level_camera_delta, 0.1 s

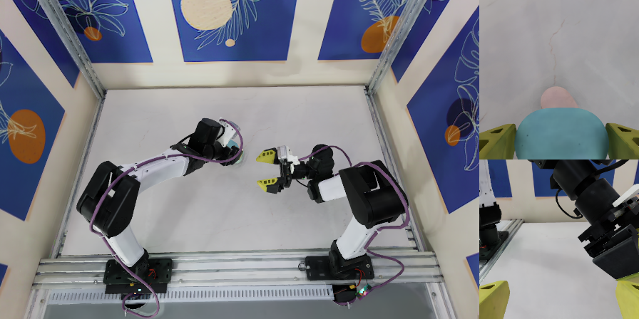R 53 795 438, -100 0 -1, -1 1 100, 75. L -40 839 558, 48 66 58, 77 0 -64, 60. Camera 961, -1 86 52, 100 1 0

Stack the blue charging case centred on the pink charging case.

R500500500500500500501 L506511507499500500494
